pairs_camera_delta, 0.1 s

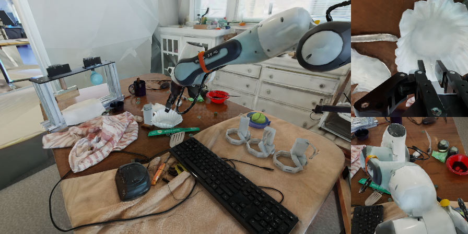R -38 -41 923, -34 74 58, -28 51 -81, 18. Camera 522, -2 -86 -51

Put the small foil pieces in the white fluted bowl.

position x=-15 y=+0 z=-4 rotation rx=-0.6 ry=-0.9 rz=+1.6 grip=-18
